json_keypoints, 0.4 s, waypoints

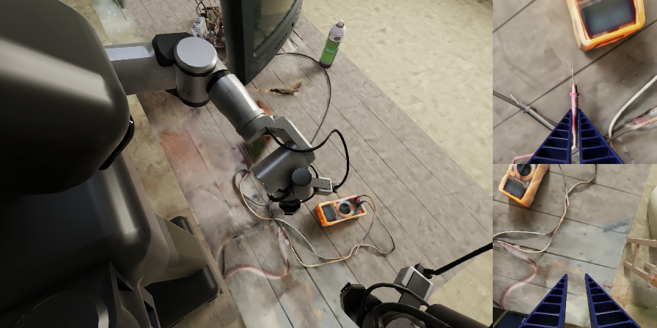R 331 -394 168, 25 7 -97, 26 -97 0, 25. L 380 -127 24, 22 -15 -97, -54 -84 0, 10. Camera 171 -216 712, 21 35 -91, 86 -51 0
{"right": {"points": [301.7, -402.4, 284.1, 325.6, -372.1, 168.2, 337.3, -415.9, 168.1]}, "left": {"points": [354.1, -109.0, 139.6, 372.2, -139.0, 23.9, 388.4, -114.0, 23.7]}}

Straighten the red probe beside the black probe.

{"right": {"points": [301.6, -402.2, 284.1, 325.7, -371.7, 168.3, 337.7, -416.2, 168.2]}, "left": {"points": [354.7, -109.0, 132.5, 375.5, -134.7, 16.8, 386.3, -117.9, 16.7]}}
